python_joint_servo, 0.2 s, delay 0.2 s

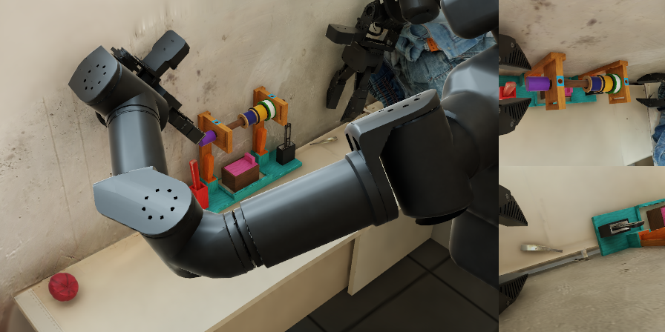R joints -97 -55 112 -95 -52 37 42, 515 -220 77, 9 33 -94, 96 -27 0, 60. L joints -59 59 -47 -95 19 24 -76, 513 209 217, 14 -61 -78, -99 -1 -17, 35. Camera -318 775 904, 60 -51 -61, -65 -76 0
right.servo_j([-1.695, -0.958, 1.962, -1.654, -0.903, 0.653, 0.728])
right.gripper.move(0.060)
left.servo_j([-1.034, 1.034, -0.829, -1.650, 0.324, 0.416, -1.332])
left.gripper.move(0.035)

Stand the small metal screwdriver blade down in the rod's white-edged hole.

right.servo_j([-1.668, -0.941, 1.963, -1.632, -0.904, 0.635, 0.713])
left.gripper.move(0.036)
